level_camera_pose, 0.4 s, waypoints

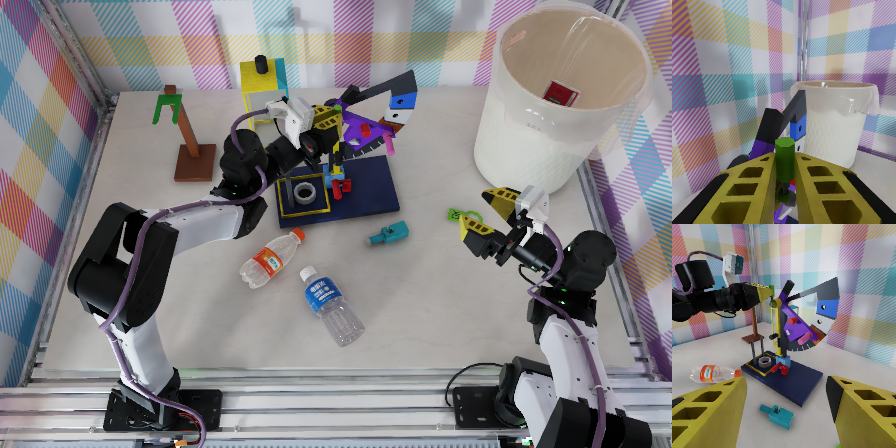R 222 705 436, -73 -3 68, 68 1 73, 58. L -11 667 601, 77 -15 62, 63 -1 -78, 12. Camera 948, -1 87 50, 100 1 0
R555676359427497568568501573058 L497667400577485562563499422012

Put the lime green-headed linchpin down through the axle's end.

R555676359427497568568501573059 L497668400576485563564500423000
